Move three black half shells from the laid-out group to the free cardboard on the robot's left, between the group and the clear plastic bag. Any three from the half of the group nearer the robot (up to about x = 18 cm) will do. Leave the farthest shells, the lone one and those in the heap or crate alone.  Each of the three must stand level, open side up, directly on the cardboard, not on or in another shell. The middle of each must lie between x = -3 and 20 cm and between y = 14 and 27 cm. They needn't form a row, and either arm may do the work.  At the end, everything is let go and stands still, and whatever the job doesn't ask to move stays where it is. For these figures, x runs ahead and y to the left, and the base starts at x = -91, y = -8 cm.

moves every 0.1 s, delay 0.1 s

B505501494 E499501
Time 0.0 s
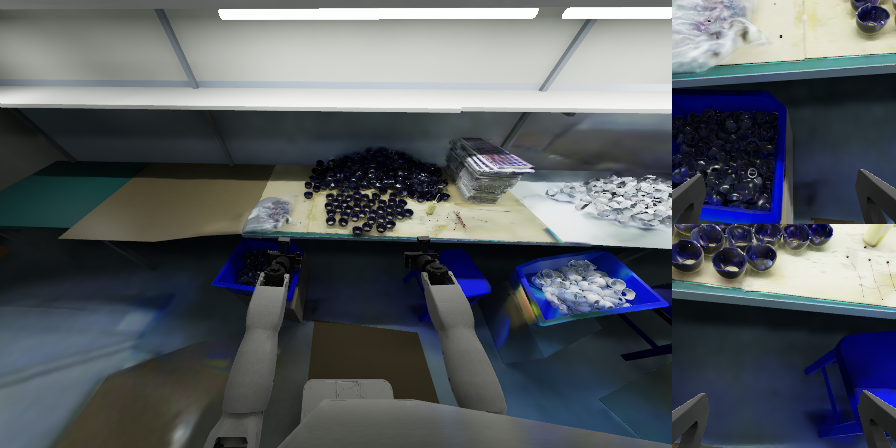C549 R588678365510560579599487498089e578650214 L445679366495560580599511497089e451650214 E500549

B510502492
B515503490
B518504488
B519505488
B520505488
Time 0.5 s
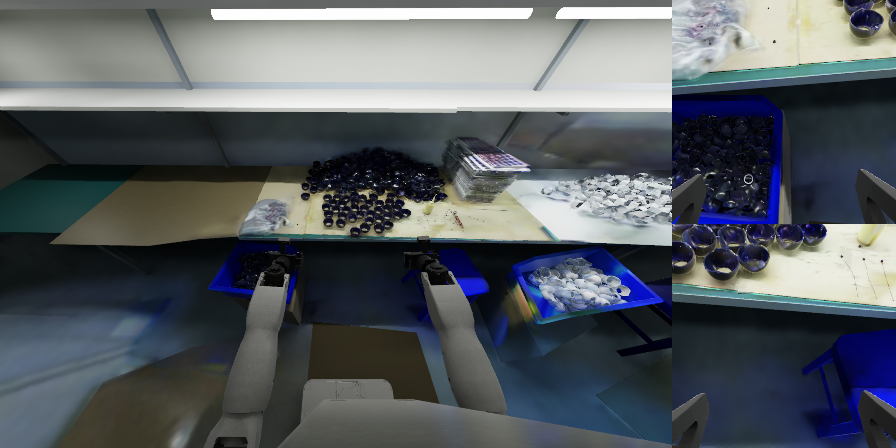C549 R587681362511560579599487497089e574653211 L444682364497560580599511496089e447653212 E500549

B520505488
B520505489
B520505489
B520505489
B520505488
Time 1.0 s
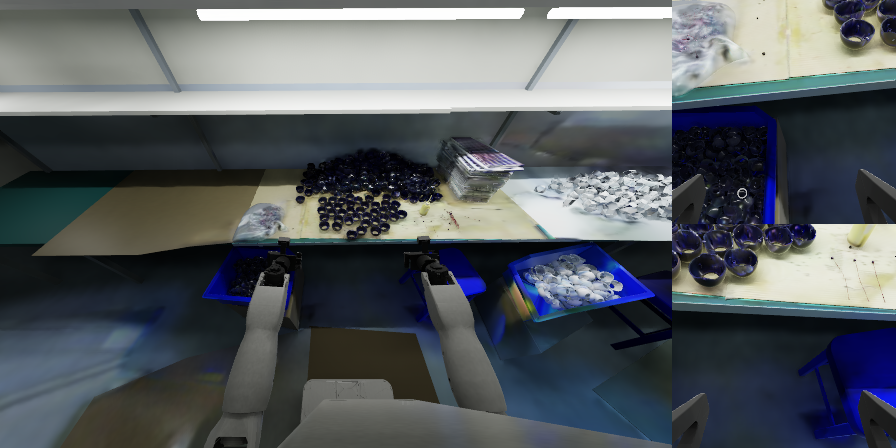C549 R590681362510560579599487497089e578653211 L447682364496560580599511496089e451653212 E500549

B520505488
B519506488
B519506489
B519506489
B520505488
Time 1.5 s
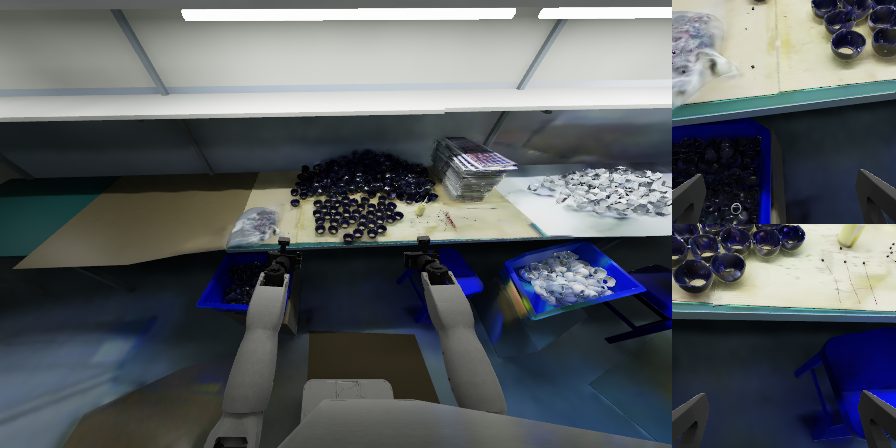C550 R589682358510560579599487498089e578654206 L446683359496560580599511497089e452654206 E500549

B520505488
B520505488
B520505488
B520505489
B520505489
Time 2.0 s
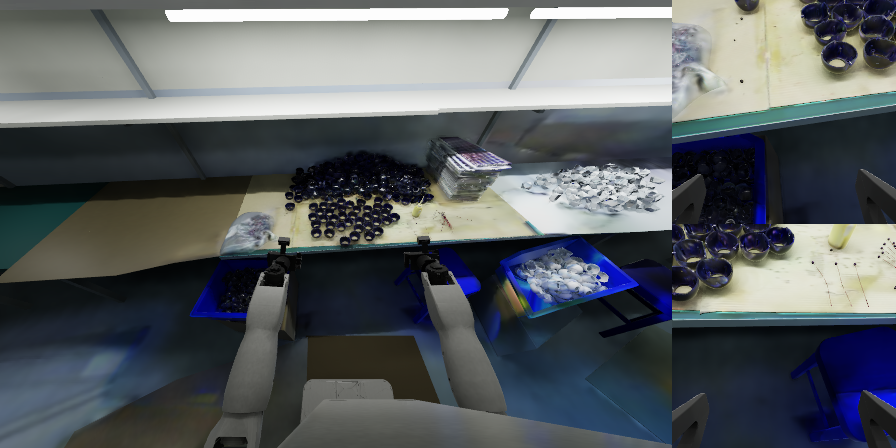C549 R592682364510560579599487497089e581654213 L449683365496560580599511496089e454654213 E500549

B520505488
B519505488
B519506488
B519506488
B519506489
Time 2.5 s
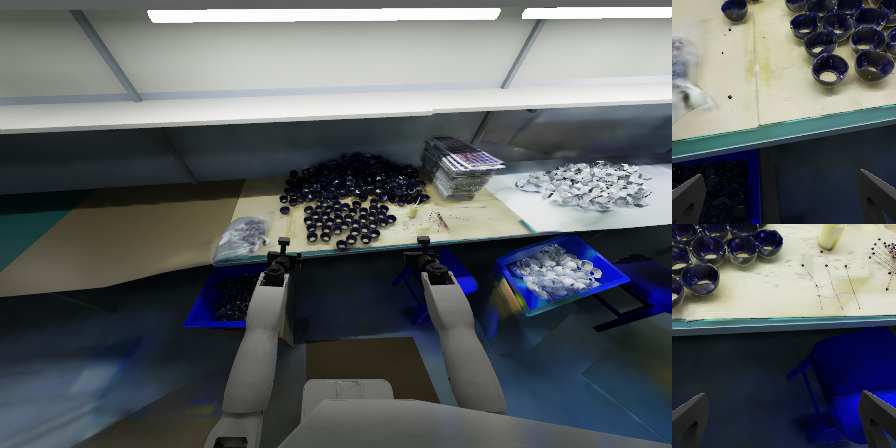C550 R588684362510560579599487497089e575656211 L445685364496560580599511496089e449656212 E500549

B520505489
B520505489
B520505488
B520505488
B520505488
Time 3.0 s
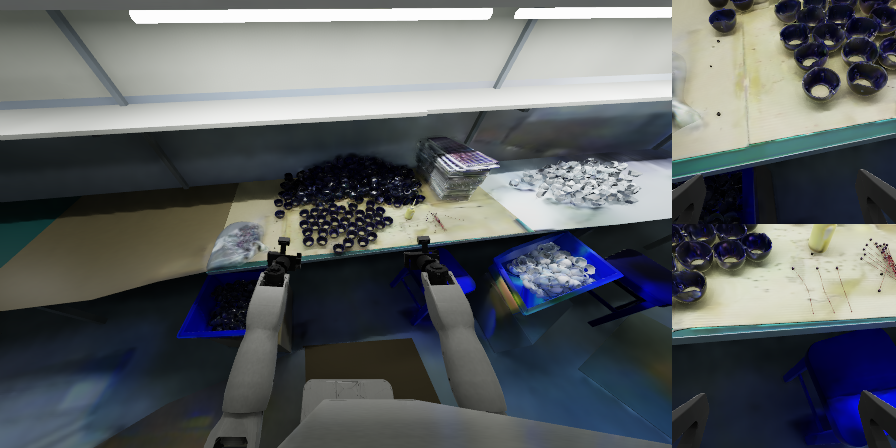C549 R584679363511560579599487497089e572651212 L442680366497560580599511496089e445651213 E500549

B519505489
B519506489
B519506488
B519506488
B520505488
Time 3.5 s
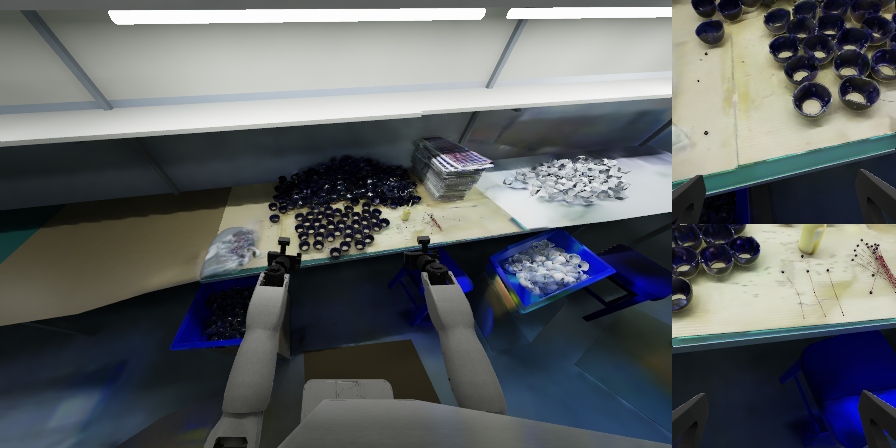C549 R591683364511560579599487497089e579655213 L448684366496560580599511496089e452655214 E500549

B520505488
B520505489
B520505489
B520505489
B520505488
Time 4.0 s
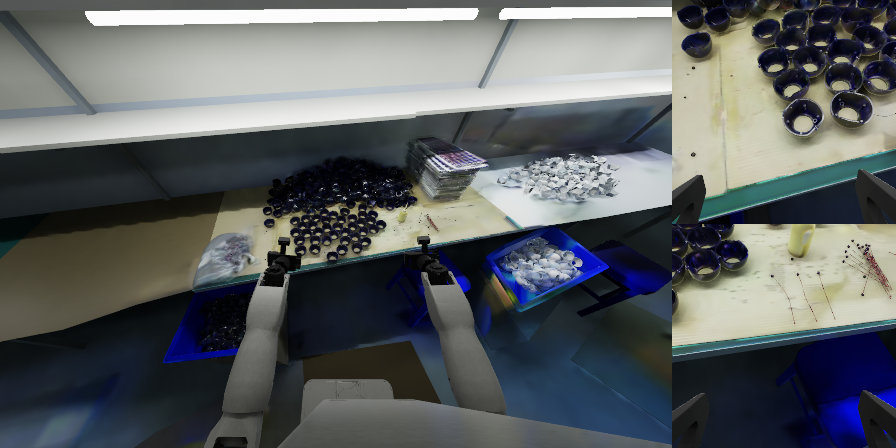C549 R592682363511560579599487497089e579654212 L449683365496560580599511496089e453654213 E500549

B520505488
B519504488
B519504488
B519504488
B520504488
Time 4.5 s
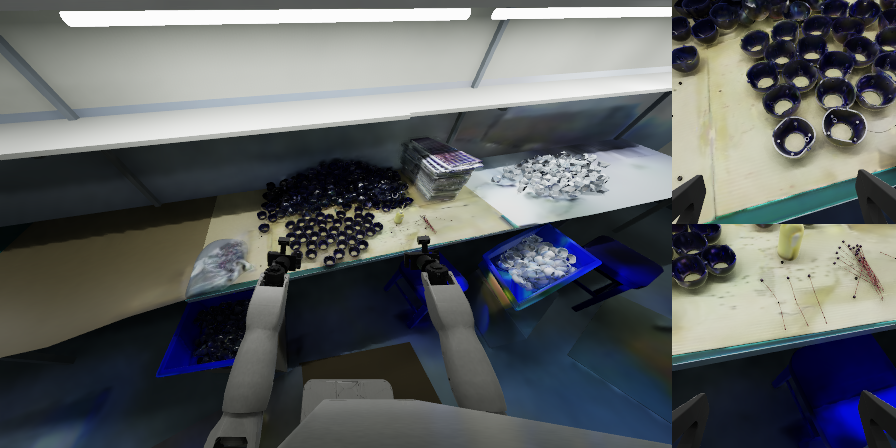C549 R590684367509560579599487498089e580656216 L447685367495560580599511497089e453656215 E500549

B520504489
B520503489
B520503489
B520503488
B520503488
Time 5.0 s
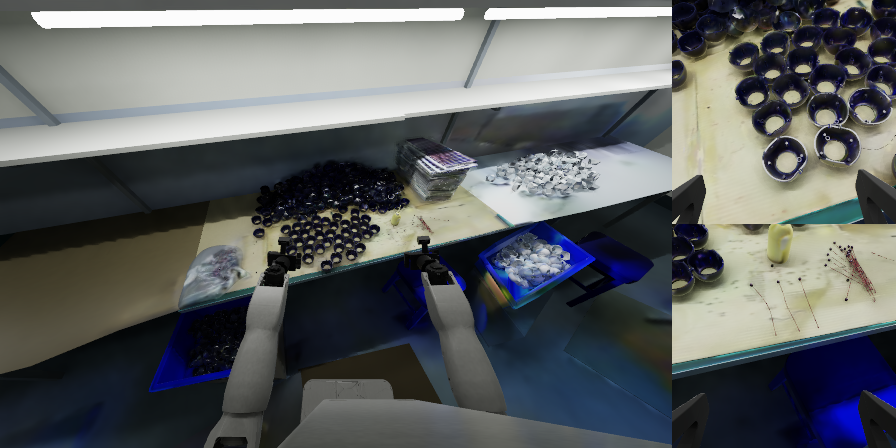C549 R588683366510560579599487498089e577654214 L445683367496560580599511497089e451654214 E500549

B520503488
B520503489
B521502489
B521502488
B521502488
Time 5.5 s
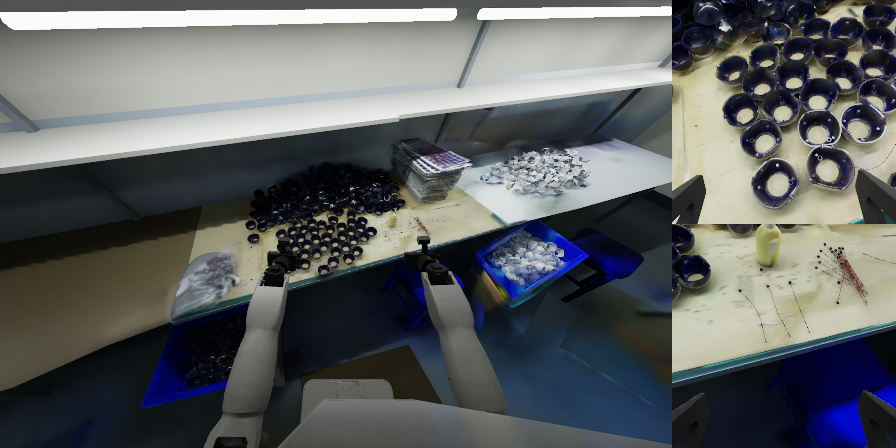C550 R586684361510560579599487498089e575656210 L443685362496560580599511497089e449656209 E500549

B520503488
B520503488
B520503489
B520503489
B520503489
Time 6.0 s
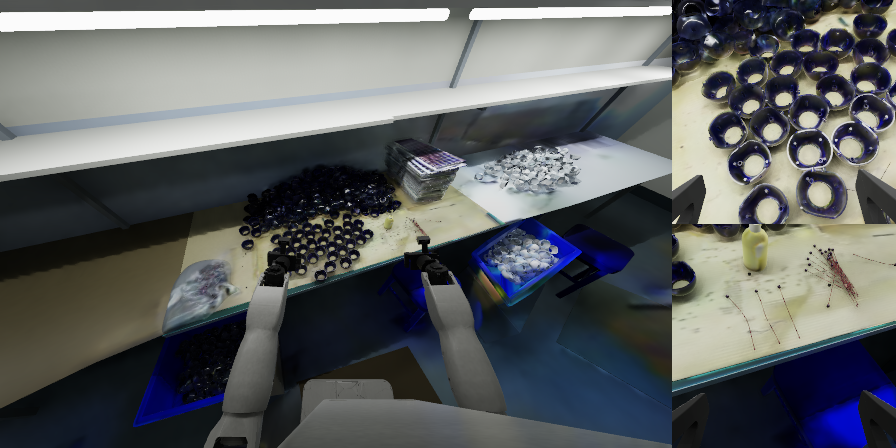C551 R590680358511560579599487497089e577652206 L447680360497560580599511496089e450652208 E500549

B520503489
B516502492
B511501495
B506500498
hold
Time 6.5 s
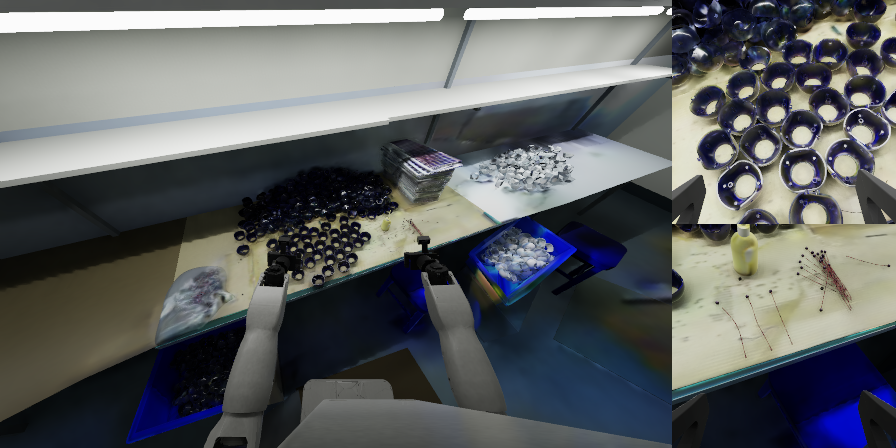C549 R589683359510560579599487498089e578655208 L446684360496560580599511497089e451655207 E500549

hold
hold
L495511493497502500500
L489521487493504499500
L483530481489506499500
L478533479487507500500
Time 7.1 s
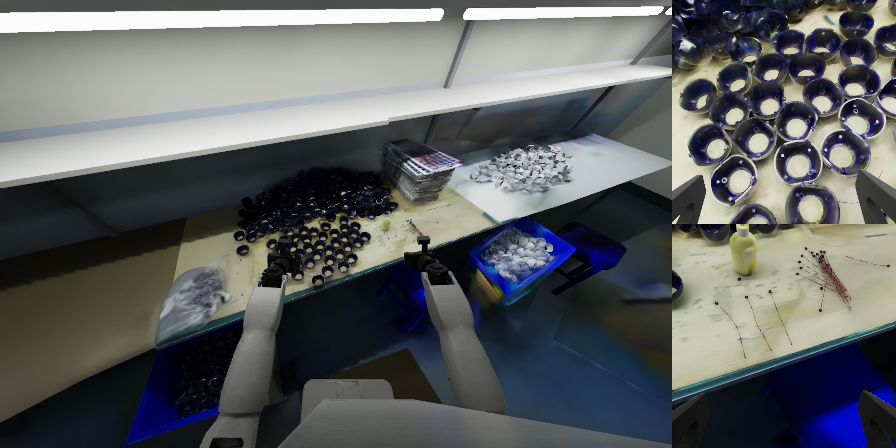C549 R589683359510560579599487498089e578655208 L444690356501566575599509491089e446654207 E500549

L481527482489506501500
L482525484489507501500
L485527482488508499500
L487525484489506499500
L483520488491504501500
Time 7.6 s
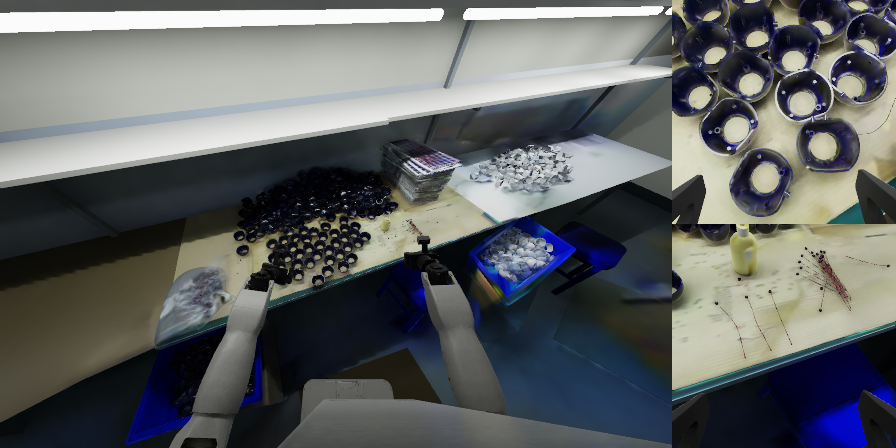C549 R589683359510560579599487498089e578655208 L437704347511580560597504477089e432652206 E500549

L488516491493504501500
L492513493495504500500
L492511494496503500500
L493509495496502500500
L495507496497502500500
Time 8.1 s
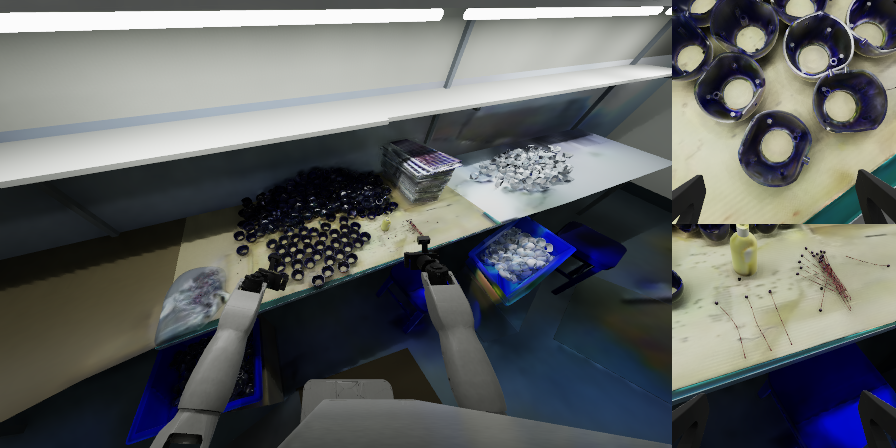C549 R589683359510560579599487498089e578655208 L432710343513584552596503472089e425650207 E500549

L497503499
L497503499499501500500
L498504497
L497505497498501499500
L497506496e489496502
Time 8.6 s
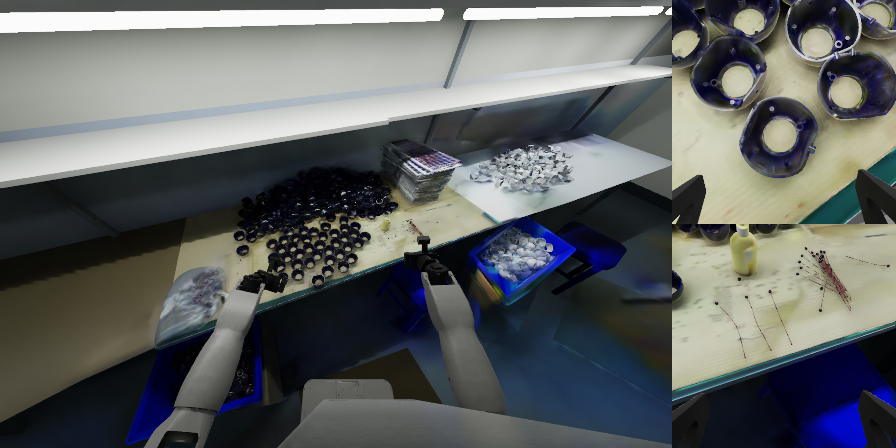C549 R589683359510560579599487498089e578655208 L431713342514586549595501470089e423649207 E500549

L497505497e489496502
L496501500
L497500501
hold
hold
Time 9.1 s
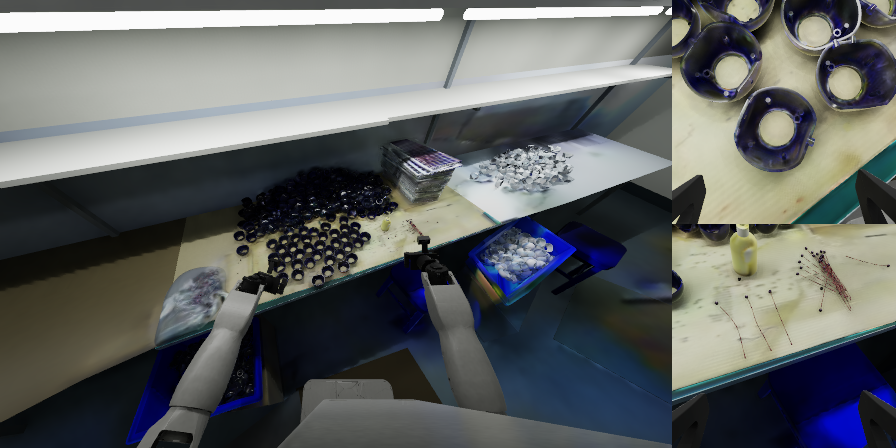C549 R589683359510560579599487498089e578655208 L431714340515587548595500469089e421648208 E500549

hold
L501509510
L503519518
L504523521499500501500
L507522519
L505516513
L502511508
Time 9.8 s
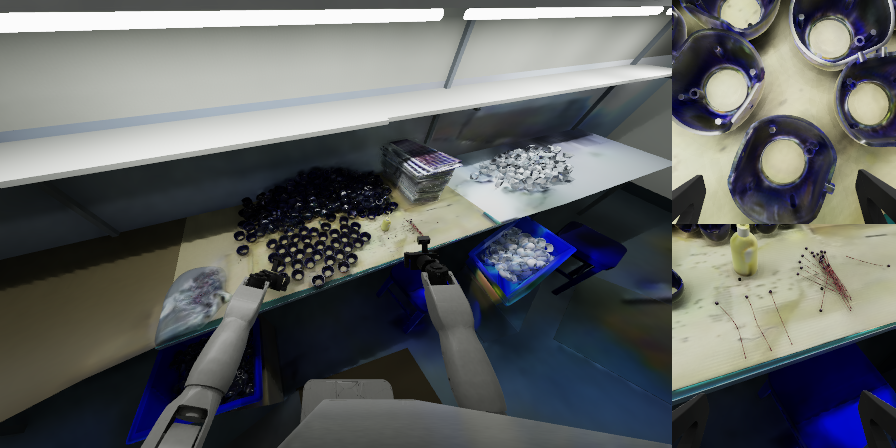C549 R589683359510560579599487498089e578655208 L432724348515587547595500470089e424648216 E500549

L502505504500500500495
L501503501500500500495
L501500501500500500491
L501500501500500500491
L501500500500500500491
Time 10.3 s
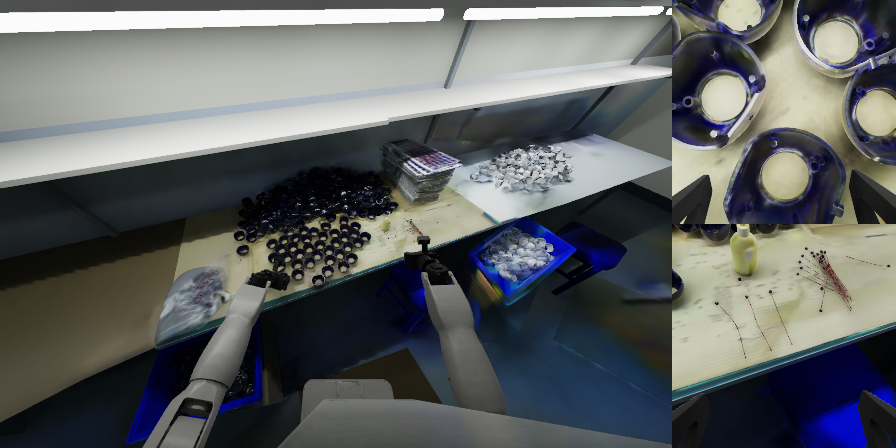C549 R589683359510560579599487498089e578655208 L432725349515587547595501470079e425649218 E500549

L501500500500500500491
L501500500500500500491
L501500500500500500491
L500500500500500500491
L500500500500500500491
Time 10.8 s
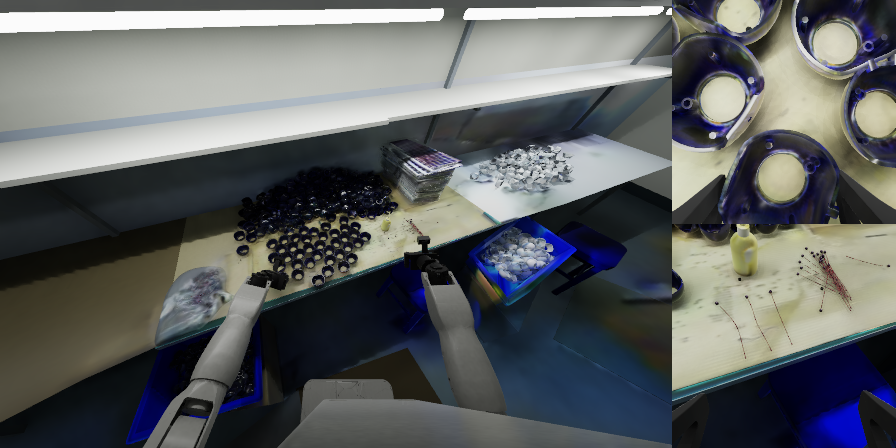C549 R589683359510560579599487498089e578655208 L432725349515587547595500470061e425649218 E500549

L500500500500500500491
L500500500500500500495
L500500500500500500495
L500495500500500500495
L500490500500500500506
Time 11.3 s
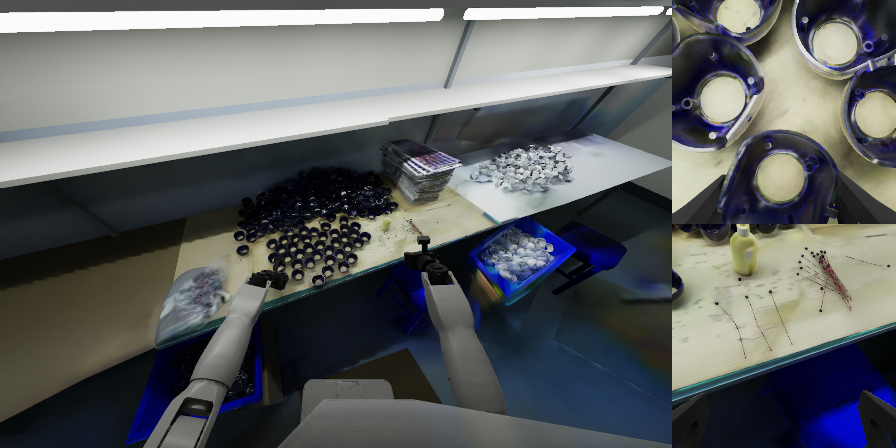C549 R589683359510560579599487498089e578655208 L432725349515587547595500470061e424649218 E500549

L500480500
L500474499
L492471500
L489472502
L491483501
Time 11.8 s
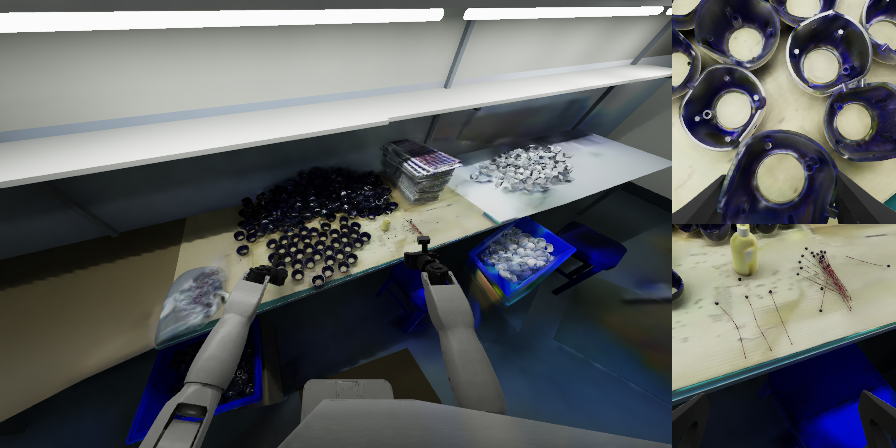C549 R589683359510560579599487498089e578655208 L432713350514587547595501469061e422648217 E500549

L495494500e490496499
L499501498e494497499
L500502498
L498500499
hold
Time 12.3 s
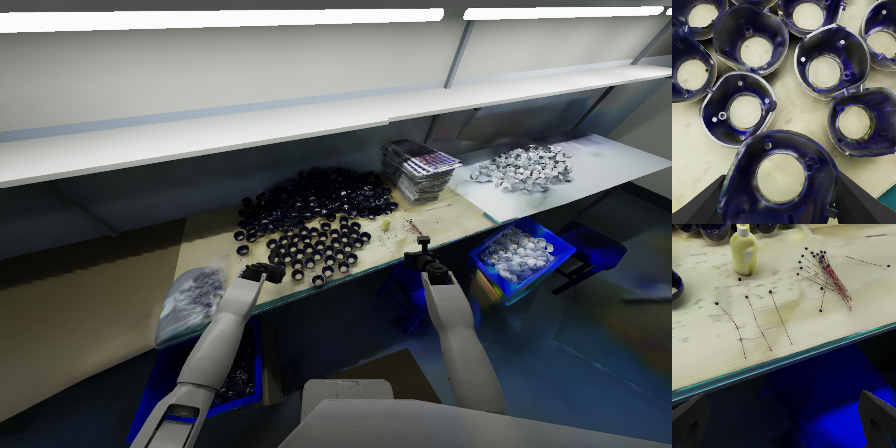C549 R589683359510560579599487498089e578655208 L431711350515587548595501469061e419647217 E500549

hold
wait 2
L488497504
L475494508
L463495513
L459493519
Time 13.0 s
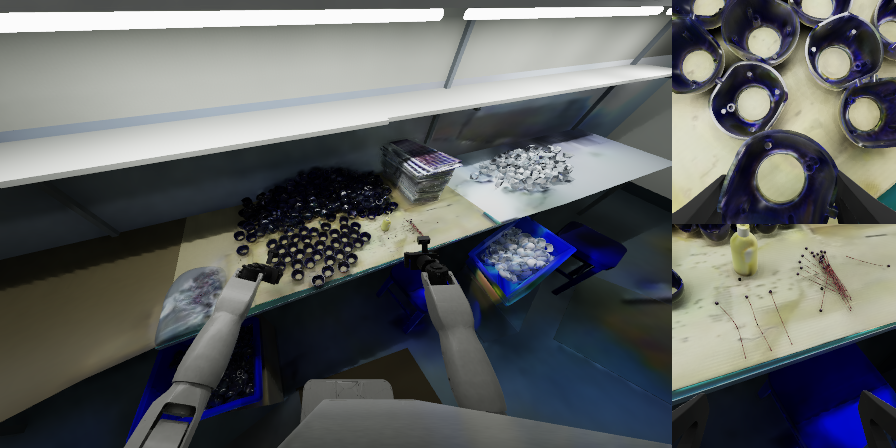C549 R589683359510560579599487498089e578655208 L424712351515587546595500469061e416645219 E500549

L461494520
L475496514
L475497513
L471498514
L465499517
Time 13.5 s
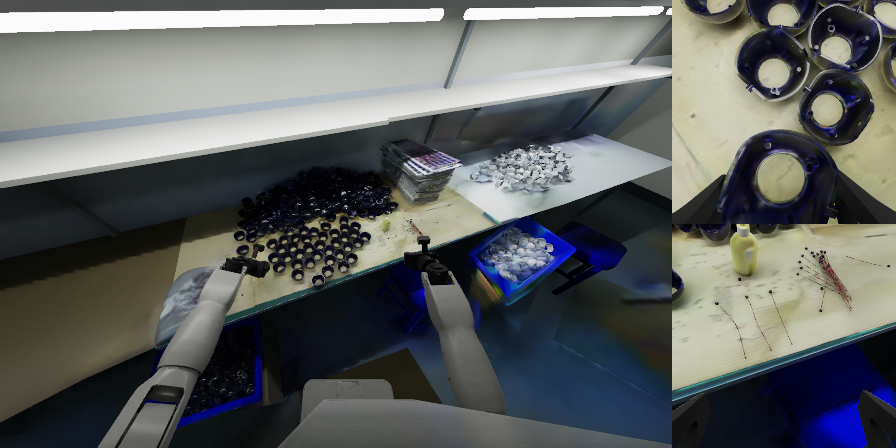C549 R589683359510560579599487498089e578655208 L409711357515587547595500469061e410641226 E500549

L472496514
L472497515
L472501516e489488520
L466505517e490486525
L473500513
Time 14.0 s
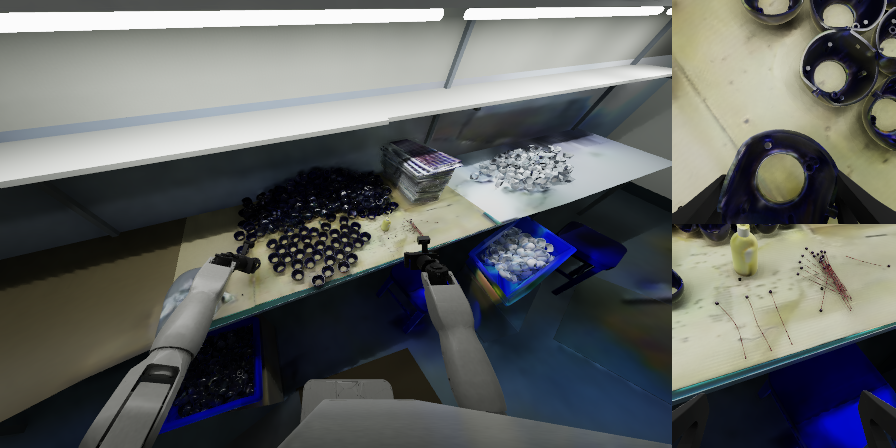C549 R589683359510560579599487498089e578655208 L397713363515587546595500469061e406637233 E500549

L481506511
L492515508502501500500
L497521504
L500519503
L500512503
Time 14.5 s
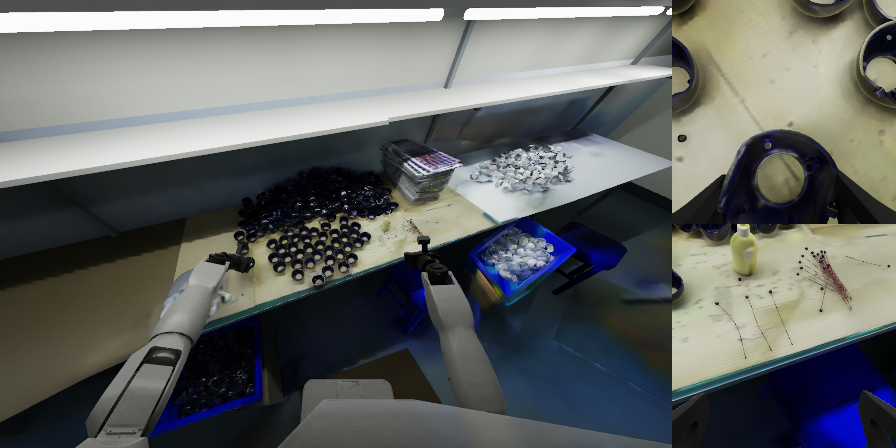C549 R589683359510560579599487498089e578655208 L388718366514587548595501469061e406634241 E500549

L501506505
L502505505
L502506504
L504508502
L504506502
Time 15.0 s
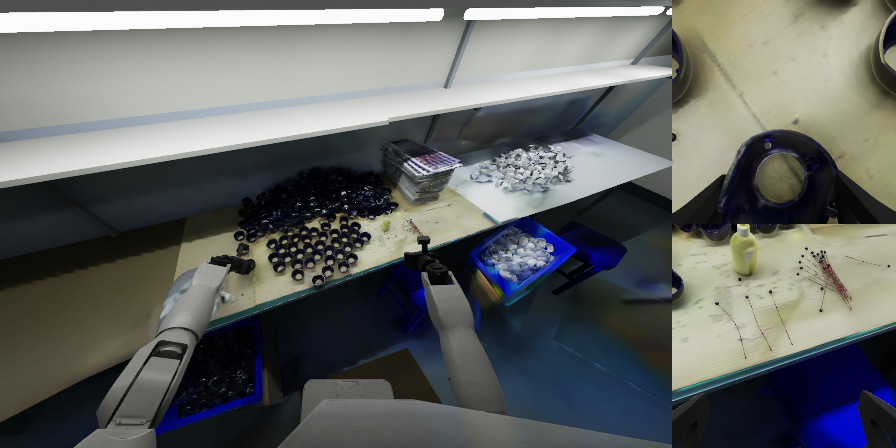C549 R589683359510560579599487498089e578655208 L387723366515587548595501470061e408634244 E500549

L503506503
L502506503
L502503503500500500529
L503500503500500500529
L504500502500500500519
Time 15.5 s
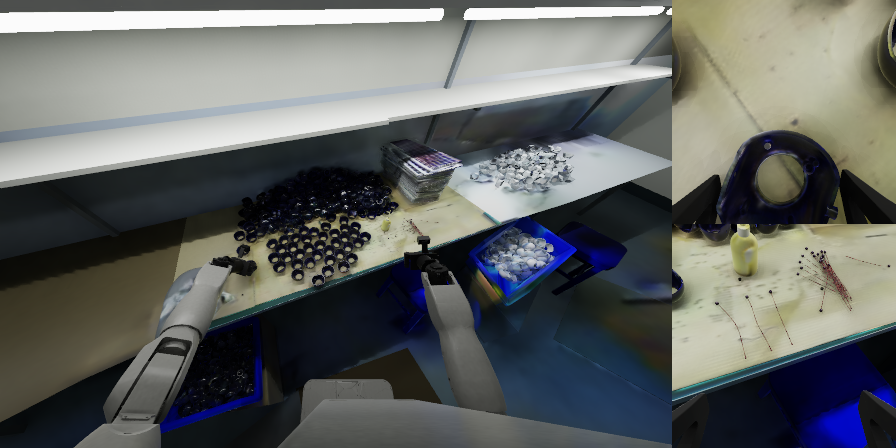C549 R589683359510560579599487498089e578655208 L387725366515587548595500470086e409634245 E500549

L503500502
L502500502
L502500502
L502499502
L501499502
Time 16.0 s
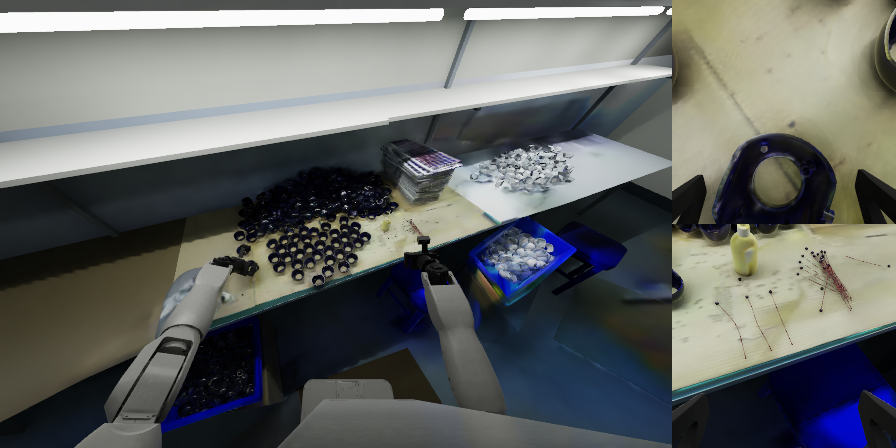C549 R589683359510560579599487498089e578655208 L388725367515586548595500469089e409634245 E500549

hold
hold
hold
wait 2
L499494496
L498487492
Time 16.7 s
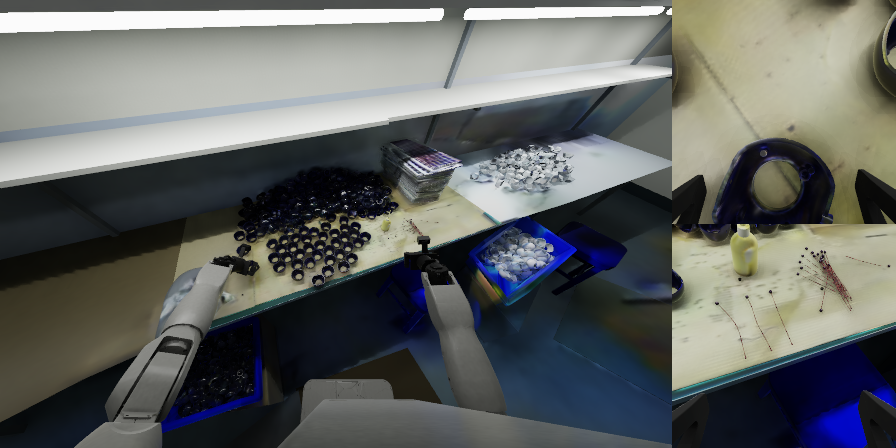C549 R589683359510560579599487498089e578655208 L389725367515587548595501469089e408634243 E500549

L498472483
L494463473499498500500
L508473477499497500500
L525490484499496501500
L542500490499496499500
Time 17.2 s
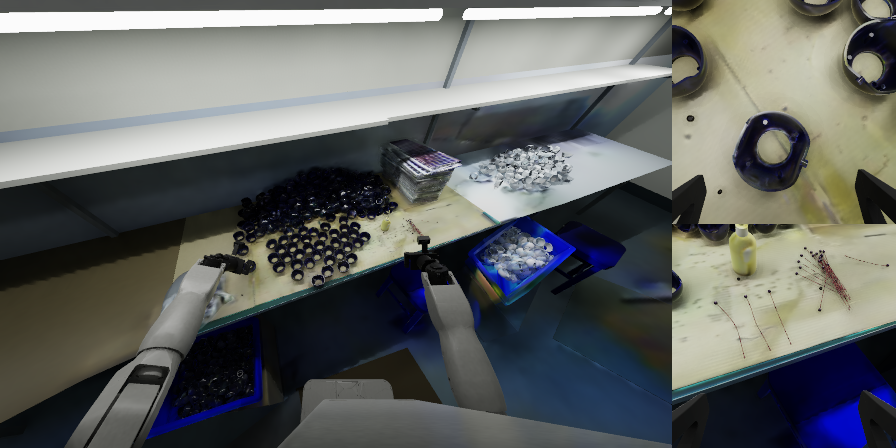C549 R588683359510560579599487498089e578655208 L388711361511587549596502474089e403635232 E500549

L539503493500498497500
L534505495500498498500
L530503498500495500500
L535502499500495500500
L534503499500497498500
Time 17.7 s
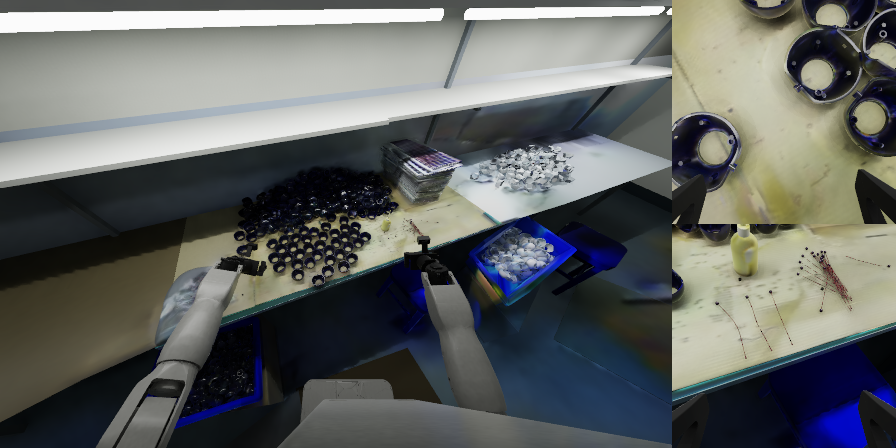C549 R589683359510560579599487498089e578655208 L406711360507586550598502481089e412642227 E500549

L531505497
L523504497500498499500
L518503497500497500500
L518502498e507504497
L517503498499499499500e504502498
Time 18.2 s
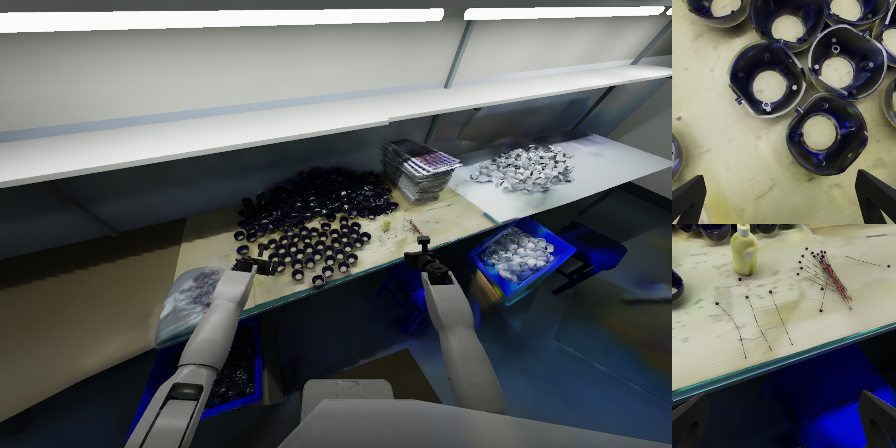C549 R589683359510560579599487498089e578655208 L418713360507586550599501484089e420646226 E500549

L511501498
L503499500500498501500
L504499500
L507501499
L509501498e499500498
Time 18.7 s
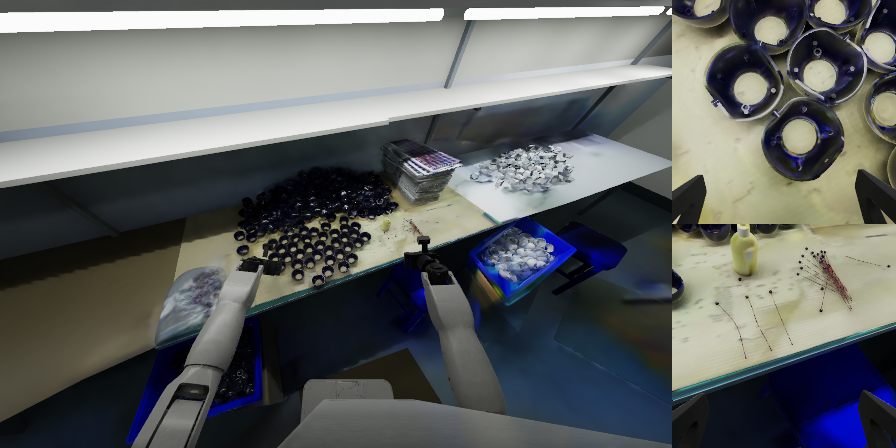C549 R589683359510560579599487498089e578655208 L422713359507586550599501486089e422647225 E500549

L508501498e498500498
L506501498
hold
L499500499
hold
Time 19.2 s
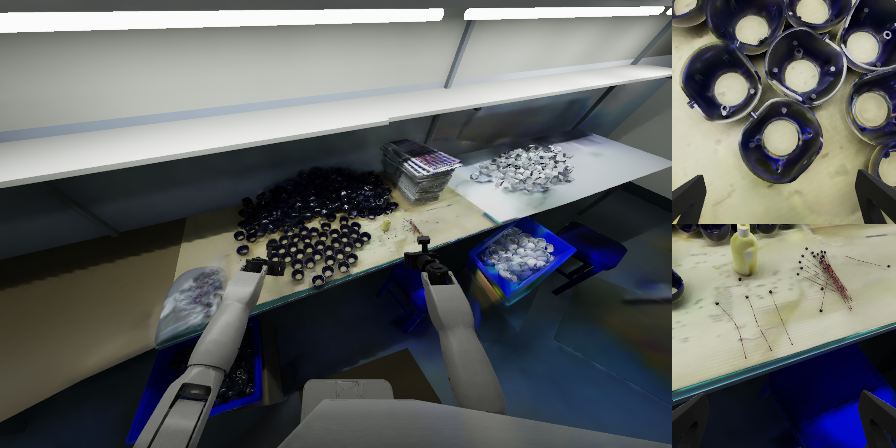C549 R589683359510560579599487498089e578655208 L425714359507587549599500486089e423647226 E500549

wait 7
L500511505
L501522511
L502527514
L507522517
L507513515
L504508512
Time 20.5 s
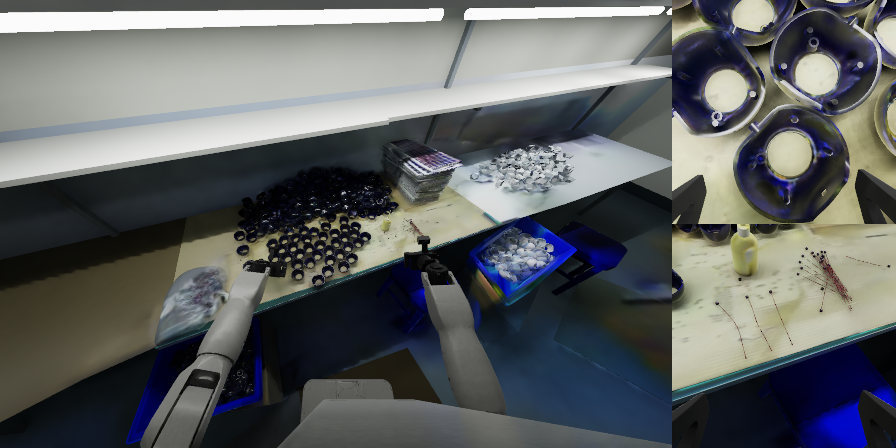C549 R589683359510560579599487498089e578655208 L425725363506587549599501486089e425647231 E500549

L502504507501500499495
L502501504501500499495
L502499501500500500491
L503500501500500500491
L503500502500500499491
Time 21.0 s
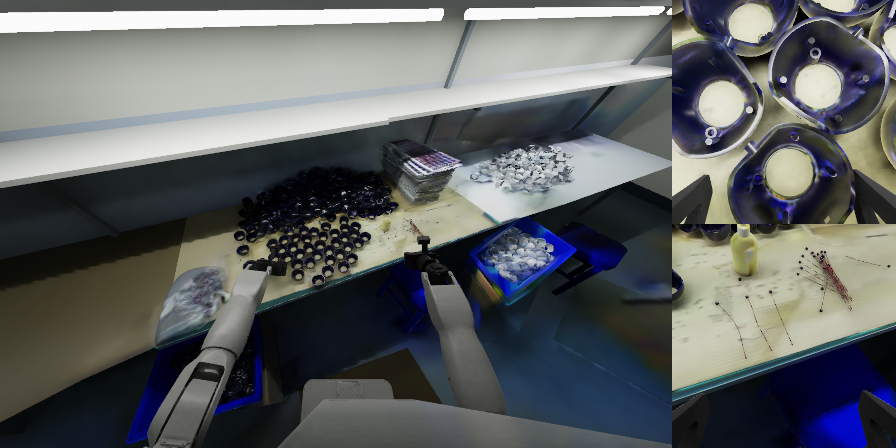C549 R589683359510560579599487498089e578655208 L425726365506587549599501486076e427646234 E500549

L503500501500500499491
L502499501500500500491
L501499501500500500491
L501499501500500500491
L500499501500500500491
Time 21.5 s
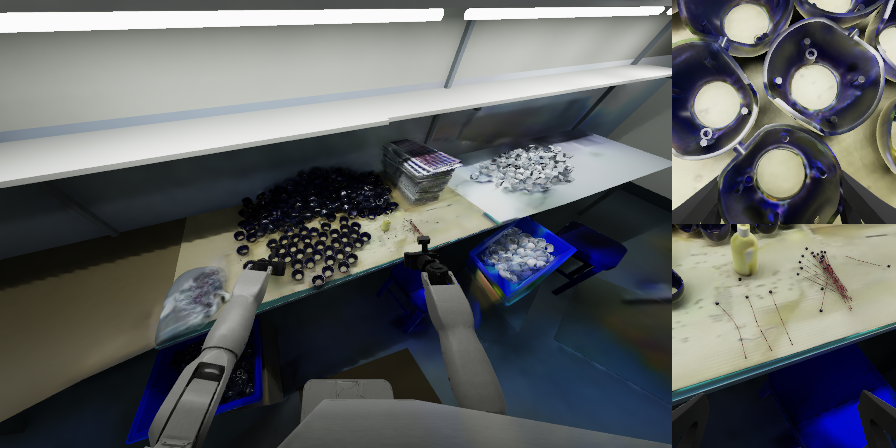C549 R589683359510560579599487498089e578655208 L425726365507587549599500486064e427646234 E500549

L500500501500500500495
L500500500500500500495
L500493500500500500495
L500486500500500500506
L496476498
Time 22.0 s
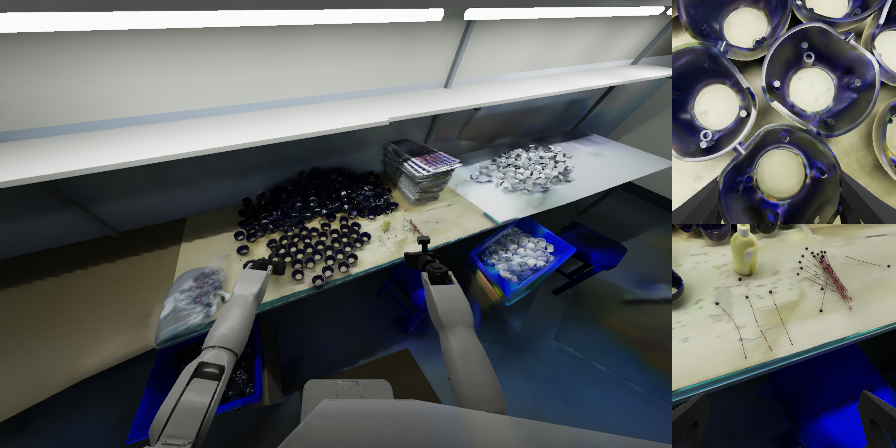C549 R589683359510560579599487498089e578655208 L426724365507587549599500486064e426646234 E500549

L490471495e480496487
L489483493e482496490
L489495495
L495503496
L503504496
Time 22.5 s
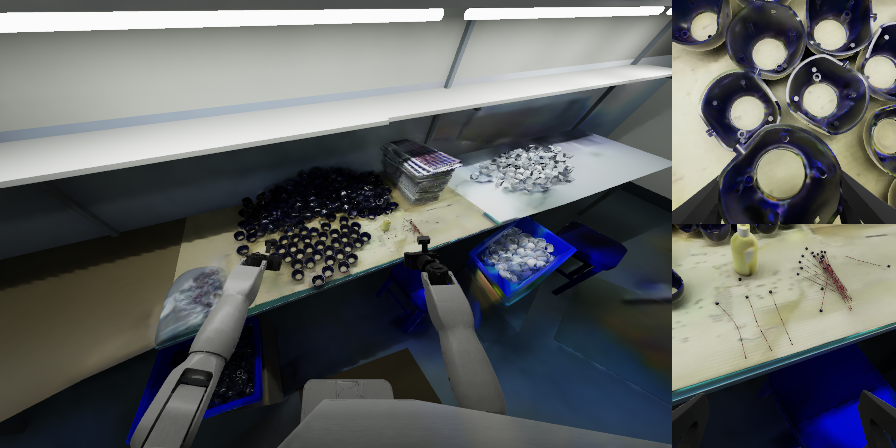C549 R589683359510560579599487498089e578655208 L423714365506586550599501487064e421645231 E500549

L502504497
L501502498
hold
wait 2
L489496495
L480493489
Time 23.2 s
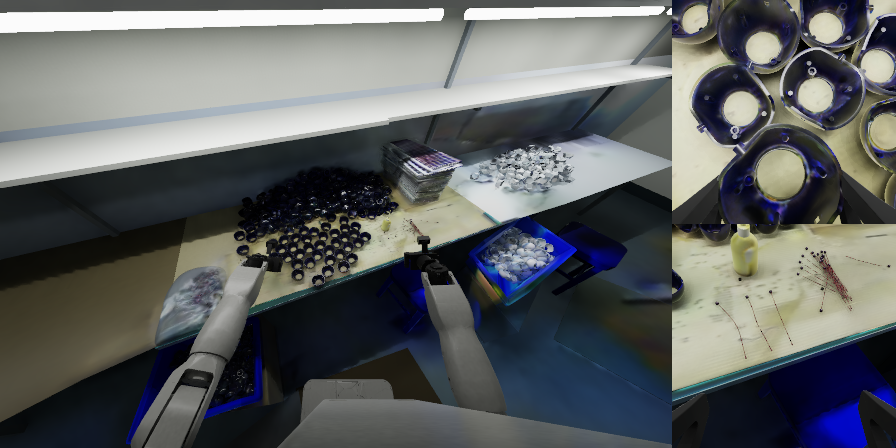C549 R589683359510560579599487498089e578655208 L424715364507586550599500486064e420645230 E500549

L468495483
L460497481
L461499480
L464501480
L466503480e474488483
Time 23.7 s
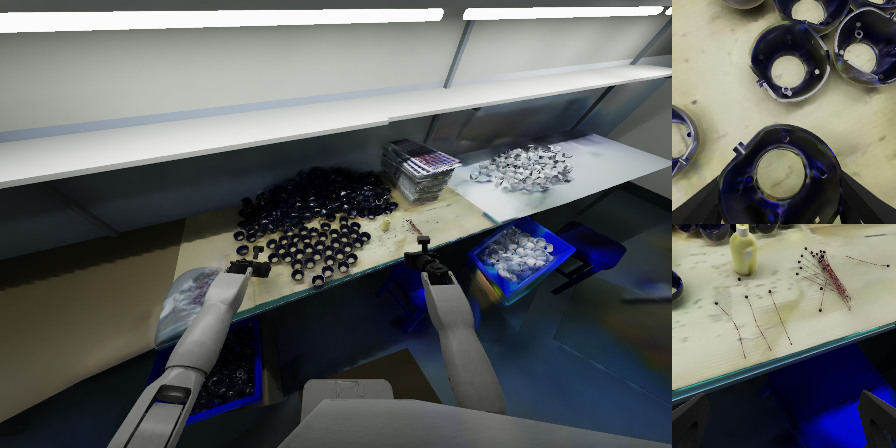C549 R589683359510560579599487498089e578655208 L408714355507587549599500486064e412642223 E500549

L468504481e474488485
L475501488
L483508492
L490513495
L491515495
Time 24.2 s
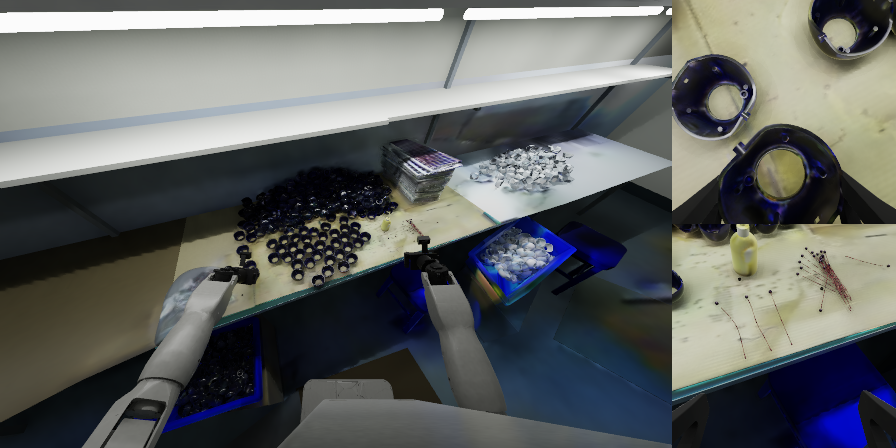C549 R589683359510560579599487498089e578655208 L397717349507587549599500487064e404639219 E500549

L492512496
L494507498
L497506500
L499506501
L500507502e497498503
